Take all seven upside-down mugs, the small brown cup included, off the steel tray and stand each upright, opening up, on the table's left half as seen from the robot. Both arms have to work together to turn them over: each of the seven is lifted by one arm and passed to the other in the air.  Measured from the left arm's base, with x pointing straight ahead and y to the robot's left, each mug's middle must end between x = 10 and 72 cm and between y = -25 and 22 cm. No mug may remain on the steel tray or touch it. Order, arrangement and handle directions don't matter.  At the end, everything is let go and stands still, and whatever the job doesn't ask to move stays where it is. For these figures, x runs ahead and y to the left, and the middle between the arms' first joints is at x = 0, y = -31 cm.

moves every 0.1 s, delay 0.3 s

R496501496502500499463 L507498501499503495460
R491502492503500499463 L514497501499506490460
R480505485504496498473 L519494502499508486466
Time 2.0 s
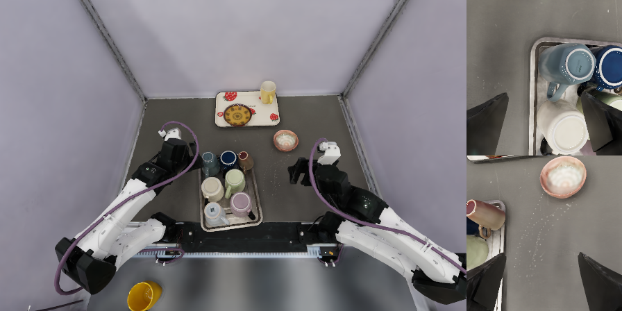C561 R555663326484543589597523506086 L452674338504569572596477516086

R475506482505494498500 L520492505499508484492
R473509481506494497500 L521489507500508482495
R483507488505498497500 L519489508501506485500
R482505489505498498500 L519486509502506484500
R478502489505496500500 L520485510502507483500
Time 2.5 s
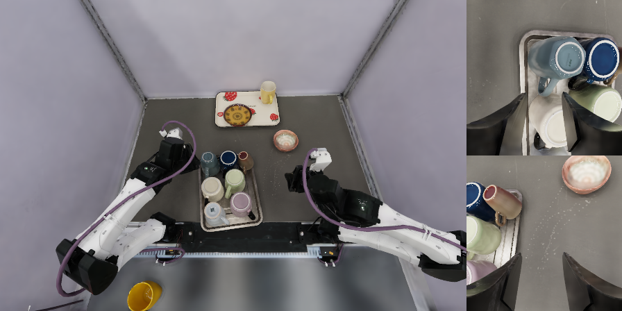C561 R545665320473541587596522520049 L456674337515571569594469512041

R470503484506493500500 L519483511502507481500
R475503487505494500500 L517484510503506484500
R475502487505494500500 L518483510503506483500
R474502486505494501500 L519482510503506482500
R468503480505490500500 L519482511502507480500
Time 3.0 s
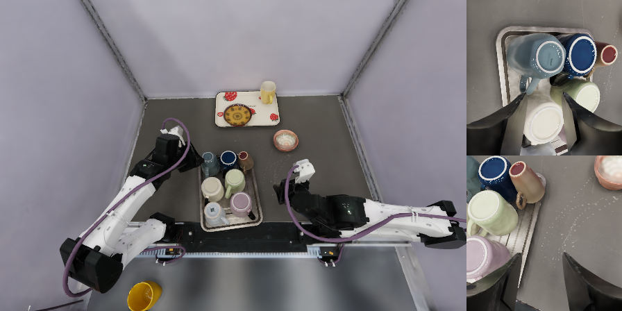C561 R534669312462541583592516535049 L460673339530570565588454508041

R475503485504493500500 L516485510502506484500
R475503486505493499500 L517484509502507483500
R473502484505492499500 L518483509502507483500
R467505478506488497500 L519482510502507481500
R475503485506491498500 L515485508503506484500
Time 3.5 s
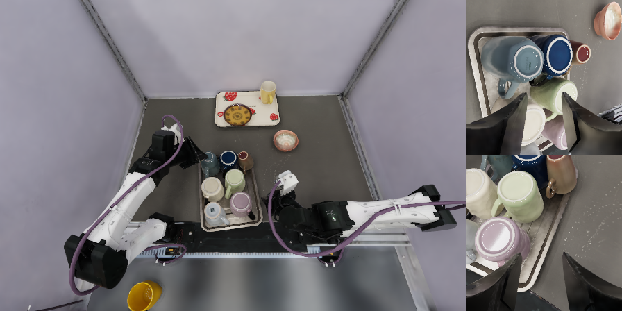C561 R523673304451541577587512548049 L465670341545564562580440505041

R475504484506491498500 L518483509503507481500
R474506482506490497500 L520480510503508477500
R476504482505490497500 L523477513502510473500
R482506486504492496500 L525475513502511470500
R490500493503496499500 L525471512503512469500
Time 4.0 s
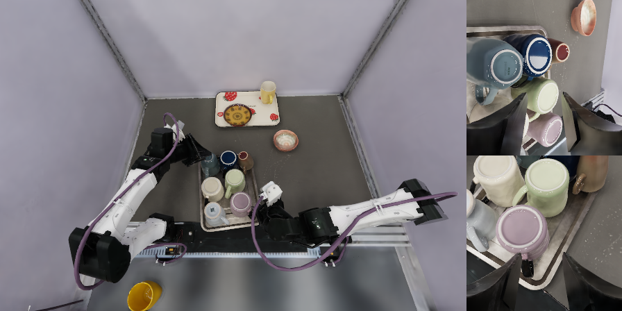C561 R513677297443541572580506560049 L469668343558556558568427502041

R493494496501498502500 L526468511504513469500
R496494497 L525465510505513469500
R497495498 L524465509506513469500
R497496499 L516469505506510477500
R497496498 L515471503506510478500
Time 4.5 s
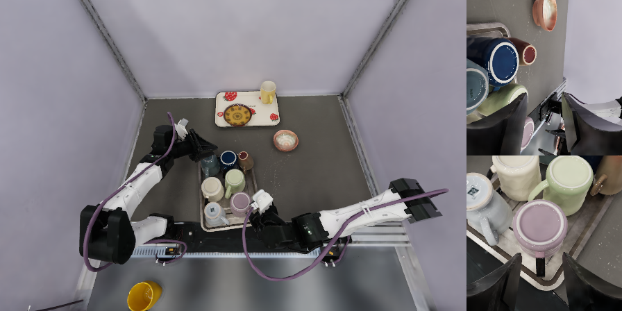C561 R508680293440541569576501565049 L477665348578538550542409503041

R498496499 L515472501506510479500
R498496499 L513477500506509483500
R498496500 L511484499504508486500
R498496500 L510483498504507488500
R498496500 L510486497504507489500
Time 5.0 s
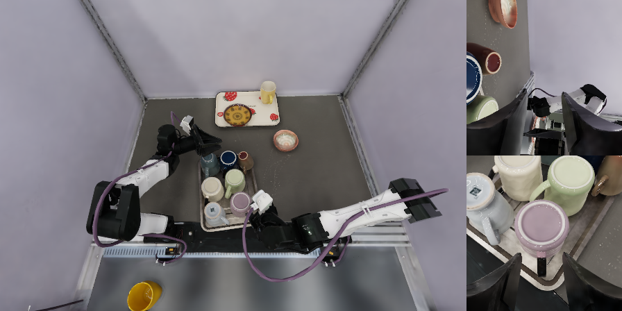C561 R507680292439541568575501566049 L483661352588516544516401502041

R498496500 L508493497502506492500
R499496500 L506496497502505494500
R499497501 L505496497502504496500
L503496496503504497500
L503496496503503498500
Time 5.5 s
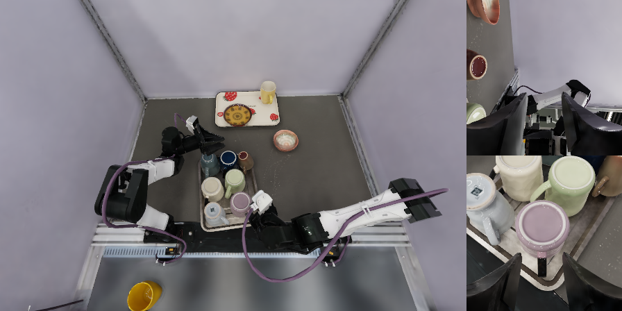C561 R507679292439541568575501566049 L486660353592506540505400504041

L502495495504503499500
L502495496504503499500
L502496496503503499500
L502496496503503499500
L501496496503502500500
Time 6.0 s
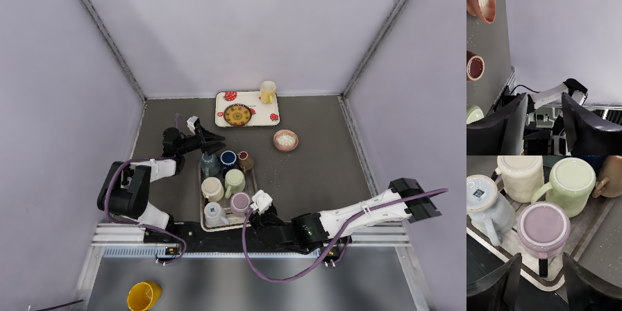C561 R507679292439540568575501566049 L486660353592504539502400505041

L501498498
hold
hold
hold
hold
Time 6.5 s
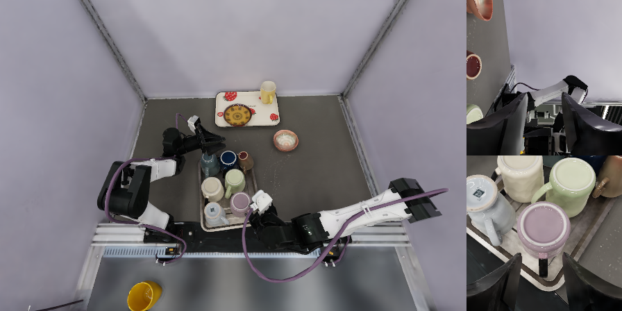C561 R507679292439540568575501567049 L487659352593503537502400503041

R500504500
R500508501
R500519502501499500500
R501530503
R503541503
R504545502500499497500
R502540500
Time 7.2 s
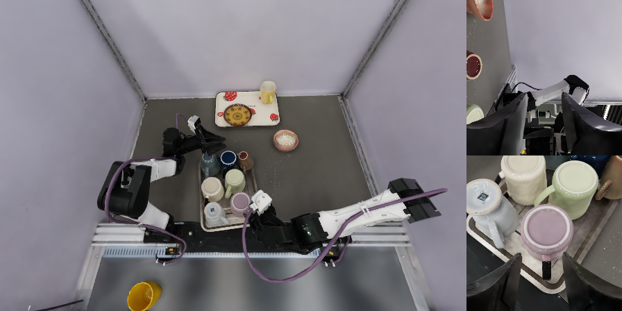C561 R506679292438539568574503567049 L487659352593503537502400502041

R501536499
R501530498
R501526498
R502520498498498501500
R503517498
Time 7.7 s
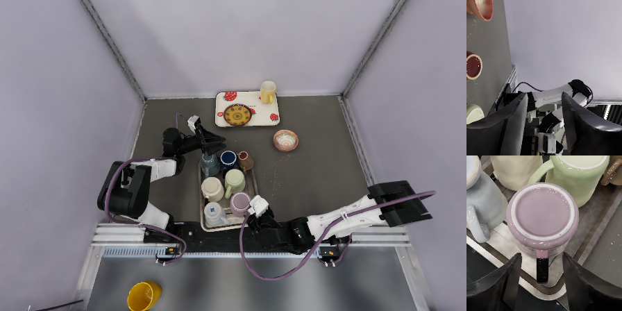C561 R506693293440540569575499566049 L487659352593503537502400502041

R504513498
R506513498
R507512498499498498500
R508513499499498497500
R508513499499498497500
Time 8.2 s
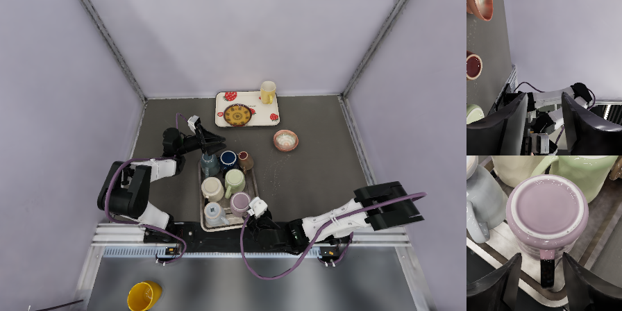C561 R505696293439538569575501566049 L487659352593503537502400502041

R508513499499498496500
R507512498499498496460
R504507498499498498460
R502504499499498499464
R502503499499499499488
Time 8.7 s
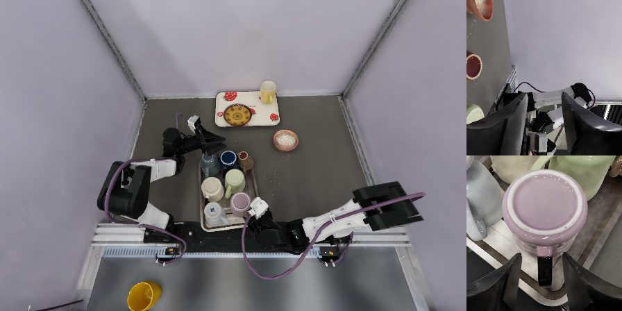C561 R506698293439539569575501566043 L487659352593503537502400502041

R502503499499499499488
R502503499499499499488
R506501500500499496490
R510498501500500493490
R511483501501500493490
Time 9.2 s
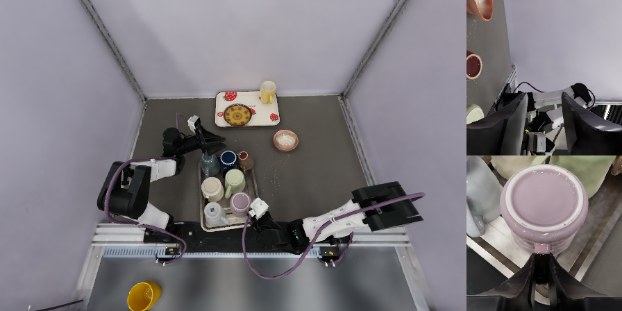C561 R506699293438539568574500567014 L487659352593503537502400502041

R509468502501501494490
R504468502501501496490
R495456504500503503490
R488446504499505511490
R484440505499506515490
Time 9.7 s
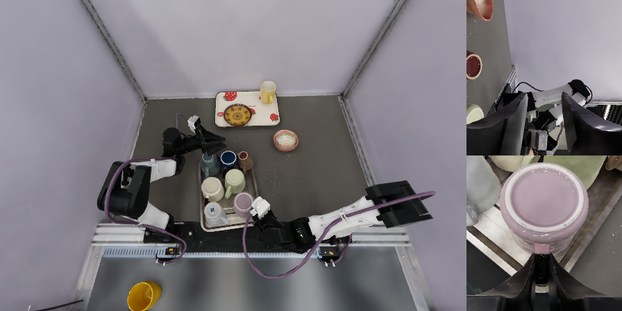C561 R510698293440545566572495569014 L487659352593503537502400502041

R480432508497508524490
R479431512495510530490
R481436517493512534490
R482438519492513537490
R482440520491513539490
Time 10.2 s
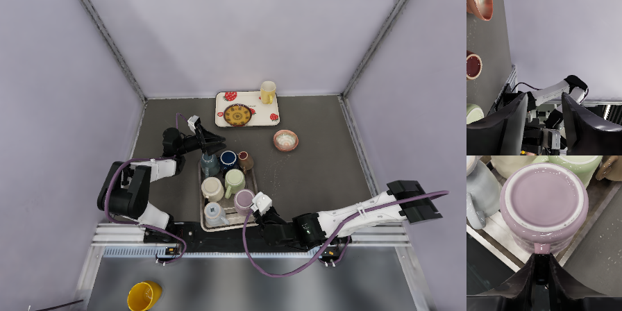C561 R511688293439546565572498569014 L487659352593503537502400502041

R483442520490513541490
R487447521490513541490
R489450522490513541490
R490449522490513542490
R490446523490513543490
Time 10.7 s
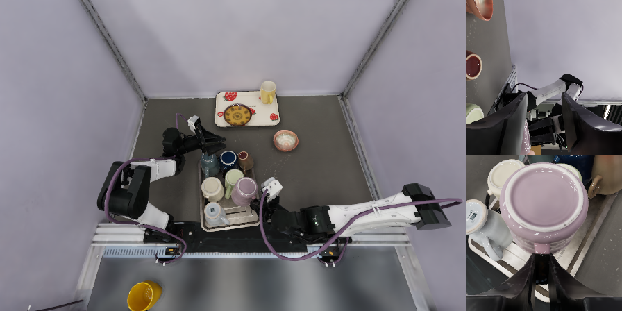C561 R510678300437536569578525558014 L487659352593503537502400502041

R490443522490513544490
R490441523491513545490
R491440523491513545490
R493440523492512545490
R494439523492512546490
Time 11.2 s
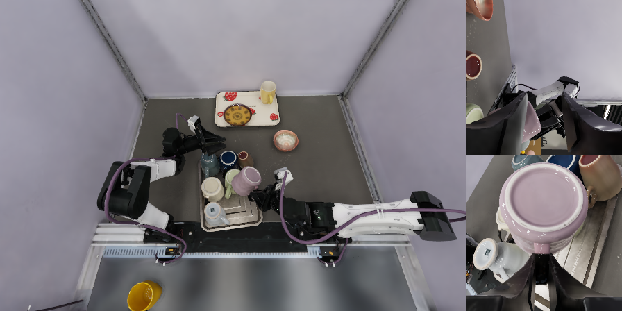C561 R511673309439528575574553541014 L487659352593503537502400502041

R495439523493512546490
R495439523493513546490
R496440524494513545490
R497441524494513545490 L500499497
R499441525494513544490 L500499495
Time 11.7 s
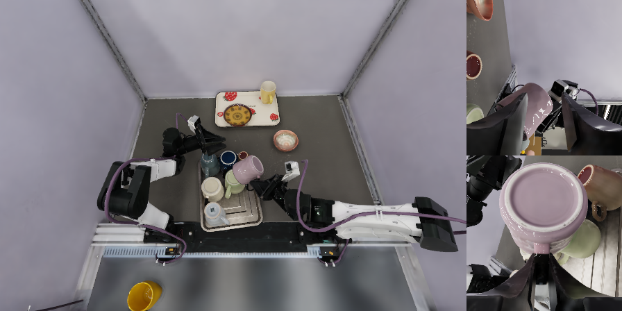C561 R512667317444519581558578522014 L487659352593503537502400502041

R499444519497511538490 L500500495
R499444517499510535490 L500502490
R499444515500509532490 L500505487
R500444516501509531490 L500507484497500500500
R501443515502509529490 L499510483496500500500
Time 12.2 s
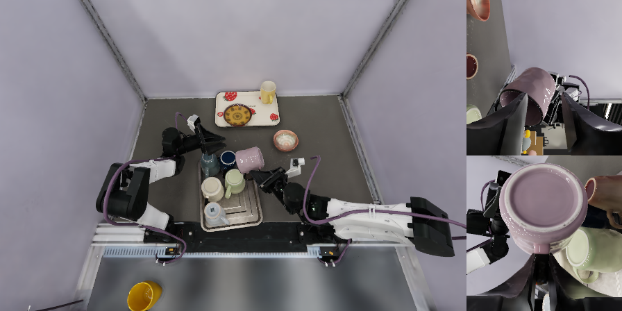C561 R512664324451514586536593505014 L487657351593502536502400500041

R500443513504508527490 L499513488495499501500
R499442513504508526490 L499513490495499501500
R499441515504509527490 L499512489495499501500
R500441516504509527490 L499513488495499501500
R499439516505509526490 L499514490495499501500
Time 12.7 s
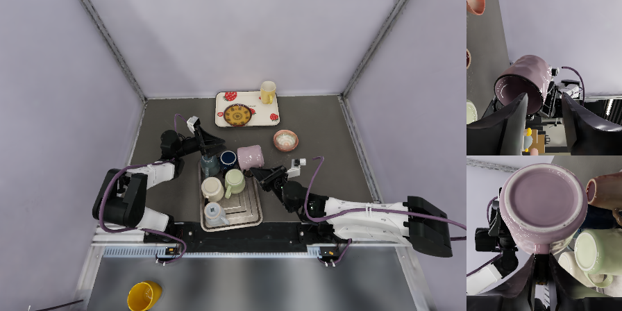C561 R513663326454514588525597497014 L487656348594501535501400498041

R499438514506508525490 L499513494496499501500
R498438512507507523490 L499514496495499501500
R499440510508506522490 L498514497495499501500
R499442510508506521490 L499514497495499501500
R499442509508506520490 L499514497495499501500
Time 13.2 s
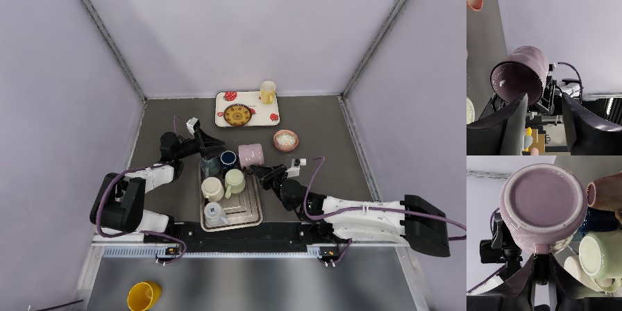C561 R513663329457515589519598493014 L487655345594500535501400498041

R499443509508506520490 L499512497496499501500
R499447508507505519490 L499508499
R499457505506503516490 L500505500
R500471502504502511490 L500502500
R500485500503500506490 L500502500
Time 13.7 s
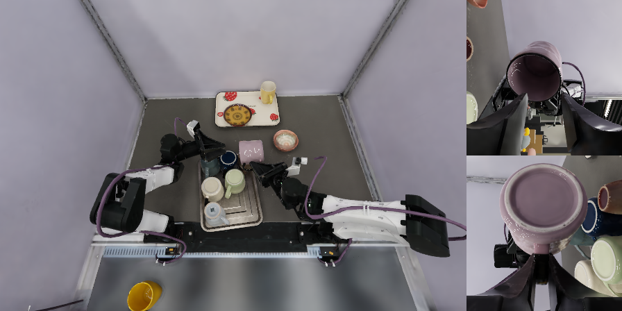C561 R513657330459510591512599495014 L487658344593502536502400501041

R500492499502499503490
R499496499
R498499498
R498501497
R499502498
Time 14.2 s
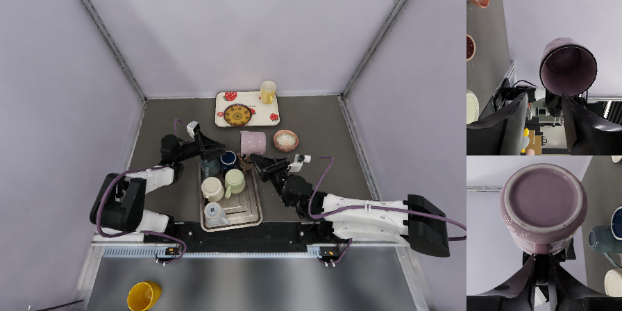C561 R513648332462501593500600499014 L487658344593503536502400502041

R499502498
R499503499
R499504498
R499504499
R499504499
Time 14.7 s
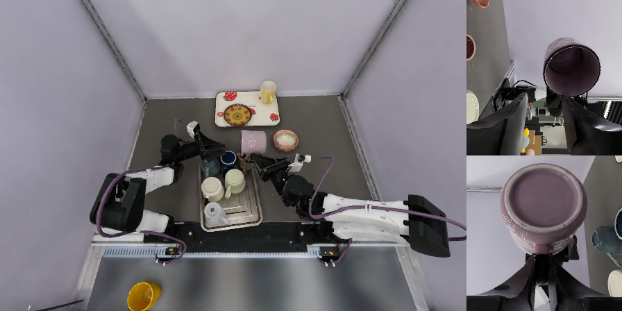C561 R513647332462500593499600500014 L487658344593503536502400502041

R500504499
R500504499
R500504500
R501504500
R501504500 L505500502500499500500
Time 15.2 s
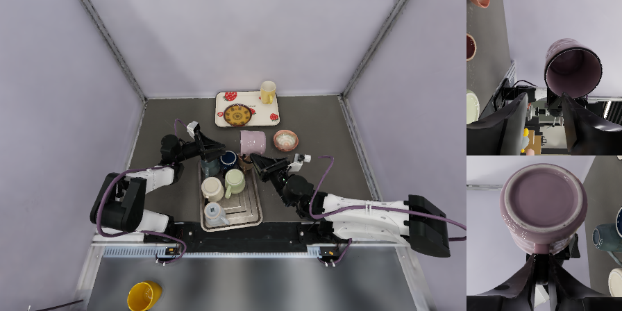C561 R513647331461500592499600500014 L487659344593503536502400502041

R500504500 L511501503500497501500
R500504500 L524499502500497501500
R501504500 L534497502501497501500
R500504500 L539495503502497501500
R500503500 L540492506503497500500
R501503500 L535488510504497499500
R501503501 L531485511505497499500
R501503501 L522485510505497498500
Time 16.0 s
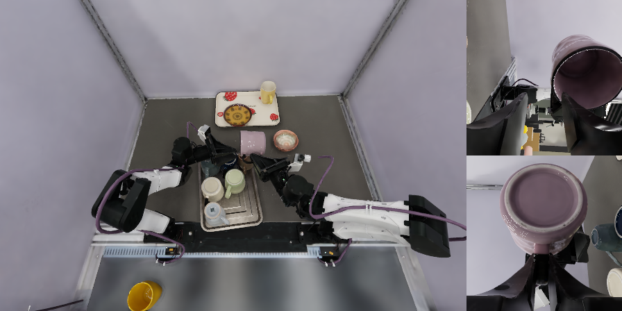C561 R513647331461500592500600500014 L498662340594506534505400505041

R500501500 L516485508505498498500
L508486508505498498500
L505485509505499498500
L503484508505499498500
L503484508505499498500
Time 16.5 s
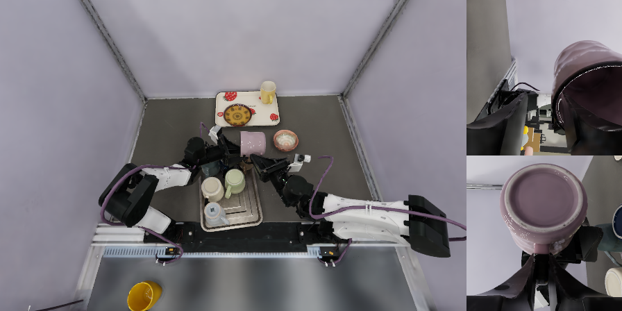C561 R513648331461501592501600500014 L508662340594507534506400505041

L503485507504499498500
L503485507505499497500
L502486506504499498460
L501491503503500498460
L500495501502500499474
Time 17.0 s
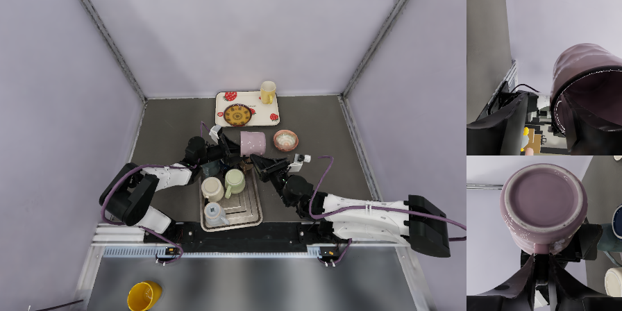C561 R513648331461501592501600500014 L509661341594507534506400504041

L500497500502500499493
L500497500502500499493
L500497500502501499493
R500498500499501502536 L500497499
R500498500499501502536 L500497500
R504502494499501499532 L493501496501502501493
R507513489498502492500 L486502492499504502493
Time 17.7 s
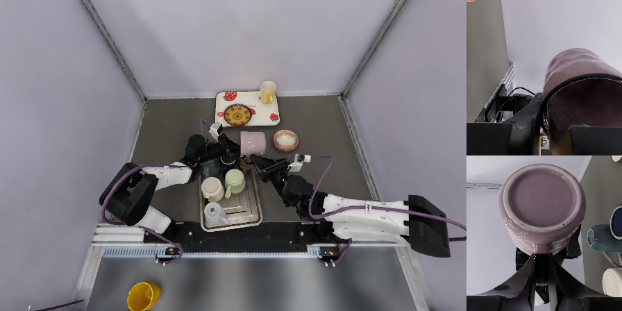C561 R513648331461501592502600500015 L509659342593506535505400503008

R507518480498499488500 L473505489498506506493
R506520475499496486500 L459511491497505510493
R505522474499495484500 L451517492495503513493
R500525479499493481500 L449522490494503516493
R494535483499491475500 L452524483492505517493
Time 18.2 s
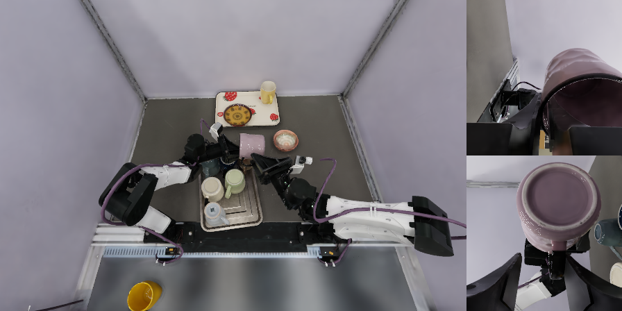C561 R513646327459499591498600500049 L507660341595508531508400501008

R490542486499489470500 L454521478492507518493
R486541485500486469500 L454512480494507517493
R484536484501484470500 L454503483497507517493
R484530485501484472500 L457499483498508515493
R484529486501484472537 L457498481497508515493
